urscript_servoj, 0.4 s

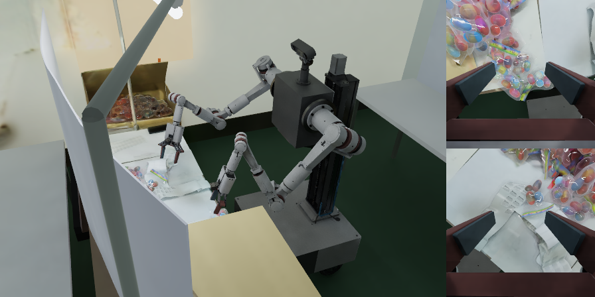R joints 151 -91 -100 -72 23 108 -21, 700 -137 142, 34 29 -90, 65 -76 0, 78. L joints -122 -98 113 -119 0 132 -16, 597 286 166, 34 -5 -94, -15 -99 0, 78. Torso joints 453. Base. Camera 976 1474 1320, -28 -78 -56, -94 33 0
servoj([2.6368, -1.5864, -1.7410, -1.2566, 0.4055, 1.8865, -0.3706]) # right
rq_move(2) # right
servoj([-2.1343, -1.7154, 1.9711, -2.0740, 0.0006, 2.3056, -0.2777]) # left
rq_move(1) # left
set_torso([0.453])
set_base([0.000, 0.000, 0.0000])

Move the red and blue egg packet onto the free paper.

set_base([0.020, -0.001, 0.0000])
